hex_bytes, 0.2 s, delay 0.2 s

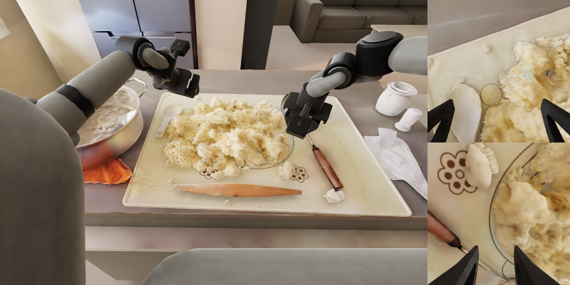R 223 390 419, -3 100 4, -86 -5 51, 34. L -93 360 589, 28 73 63, 91 0 -41, 87. Base. Camera 484, 0 72 70, 100 0 0

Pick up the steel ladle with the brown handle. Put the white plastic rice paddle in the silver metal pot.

6CB7937EC802786644A048447508338B07A5742070800800800
